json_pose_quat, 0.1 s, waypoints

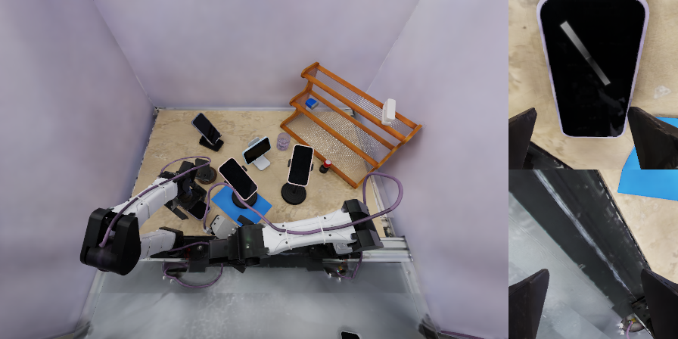R -7 30 138, 28 18 -94, 83 -53 15, 88. L 164 264 29, 9 17 -98, 82 -57 -3, 88. Camera -108 12 855, 48 0 -88, 0 -100 1
{"right": {"position": [-0.007, 0.030, 0.138], "rotation": [0.008, -0.858, -0.485, -0.169], "gripper": 0.088}, "left": {"position": [0.164, 0.264, 0.029], "rotation": [0.058, -0.884, -0.457, -0.079], "gripper": 0.088}}

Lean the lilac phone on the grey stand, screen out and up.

{"right": {"rotation": [0.010, -0.857, -0.486, -0.171], "gripper": 0.089}, "left": {"position": [0.171, 0.263, 0.020], "rotation": [0.051, -0.884, -0.457, -0.085], "gripper": 0.089}}
